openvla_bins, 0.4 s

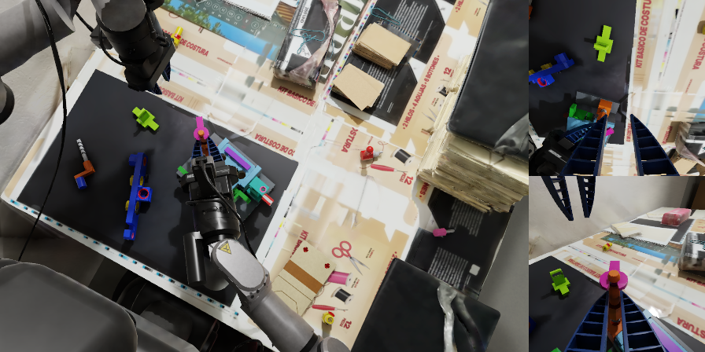R -135 -76 912, -20 -87 45, 98 -19 5, 14. L -210 -191 849, 5 30 95, 38 -89 26, 29. Camera 971, 0 -22 -98

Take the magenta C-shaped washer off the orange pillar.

128 128 129 128 128 128 0 143 140 128 128 144 183 70
